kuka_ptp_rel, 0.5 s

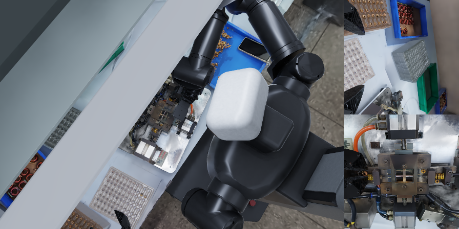R joints 84 -149 -64 -131 -84 67 -27, 316 -85 125, 29 9 -95, 95 12 30, 9. L joints 32 9 61 -139 1 46 -77, 271 454 249, 76 -30 -58, -36 -93 1, 92. Camera 137 210 1288, 13 -19 -97, -83 -55 0

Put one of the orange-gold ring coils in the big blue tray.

R: PTP_REL {A1 -7.28, A2 11.15, A3 0.58, A4 -8.82, A5 1.55, A6 2.16, A7 8.90}
R: GRIP(0.0)
